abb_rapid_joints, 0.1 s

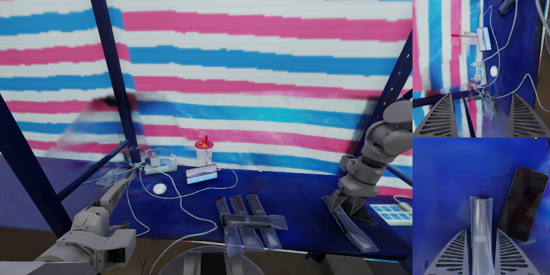R joints 31 -69 -141 -78 122 -60 -15, 207 -498 19, 8 -1 -100, -13 -99 0, 59. L joints 153 -17 -14 -164 83 -21 -27, 108 260 173, 93 0 -38, -38 3 -93, 119. Base. Camera -241 25 565, 89 0 -45, 0 -100 0
T_ROB_R: MoveAbsJ [31.3,-69.4,-141.2,-77.7,122.2,-60.5,-15.5], vmax, fine, tool0;
T_ROB_R: g_MoveTo 58.9;
T_ROB_L: MoveAbsJ [153.2,-17.2,-14.2,-164.4,82.6,-20.9,-26.7], vmax, fine, tool0;
T_ROB_L: g_MoveTo 119.1;
Set_base [0.0,0.0,0.0];

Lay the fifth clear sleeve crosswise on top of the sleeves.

T_ROB_R: MoveAbsJ [31.3,-69.3,-141.2,-77.6,122.6,-60.3,-15.5], vmax, fine, tool0;
T_ROB_R: g_MoveTo 60.0;
Set_base [-0.1,-0.2,0.0];
